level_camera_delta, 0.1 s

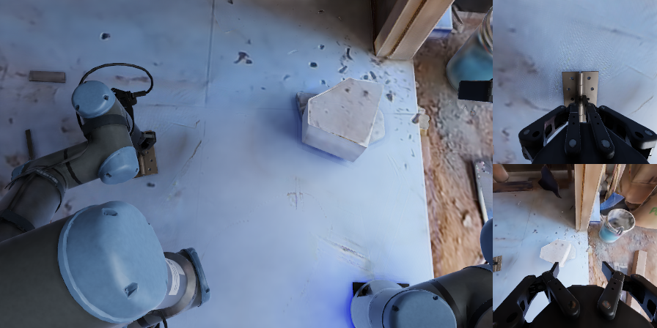R 379 545 286, -2 87 50, 100 2 0, 88. L -299 953 321, 0 100 -1, 98 0 20, 12. Camera 973, -1 96 29, 100 1 0

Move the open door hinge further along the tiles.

L495486500500500500488
